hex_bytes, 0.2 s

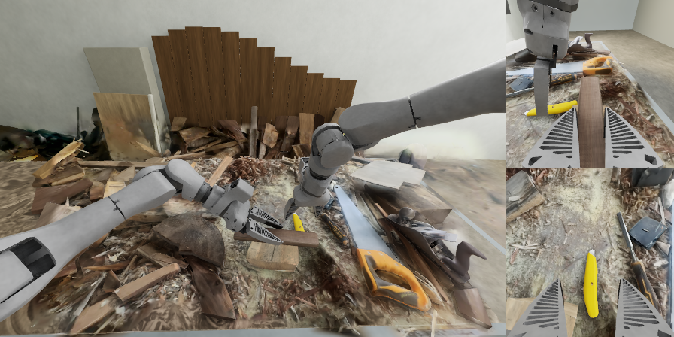R 167 529 503, -2 96 27, 100 0 9, 99. L 72 502 404, 83 55 -10, -13 1 -99, 47. Base. Camera 605, 0 55 83, 100 0 0

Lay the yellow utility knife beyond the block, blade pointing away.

7CF8048FA8038098057EA73781A8A0800800800F70800800800
